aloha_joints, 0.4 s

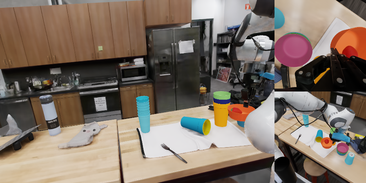R joints -19 2 -21 -124 10 115 -64, 397 -291 160, -6 22 -97, -32 92 23, 3. Camera -207 435 494, 94 -23 -25, -27 -96 -10
[-0.331, 0.030, -0.365, -2.156, 0.171, 2.003, -1.117, 0.04]

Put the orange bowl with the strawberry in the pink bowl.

[-0.409, 0.265, -0.397, -1.857, 0.235, 1.874, -1.202, 0.00]
